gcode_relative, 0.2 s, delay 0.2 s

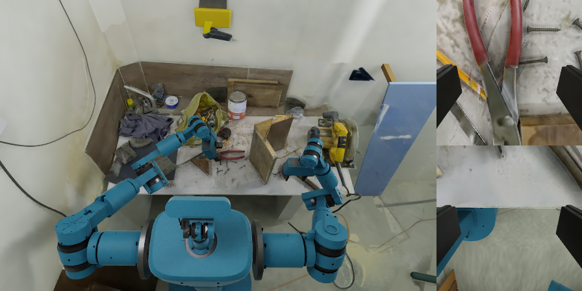R 379 -414 131, -1 2 -100, 1 -100 -2, 72. L 555 -40 55, -1 -34 -94, -100 0 1, 72. Camera -165 -50 1294, 53 0 -85, 1 -100 0

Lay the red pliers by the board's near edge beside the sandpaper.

T2 G91 G1 X1.3 Y-2.4 Z1.2 A-0.3 B-0.2 C-0.3 S72.0
